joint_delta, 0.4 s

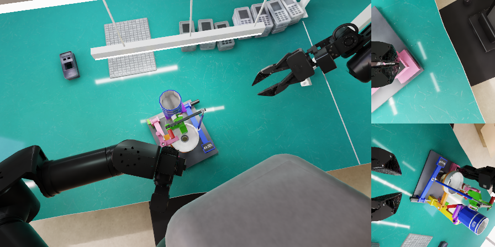R joints -66 -69 79 -80 -30 -39 71, 414 -246 221, -8 73 -68, 83 43 37, 32. L joints -63 46 -97 -125 -47 -28 -74, 238 73 61, 5 -7 -100, 44 90 -4, 0. Camera 168 51 861, 27 -6 -96, -21 -98 0

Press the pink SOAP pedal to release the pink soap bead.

L511503491508488501505500
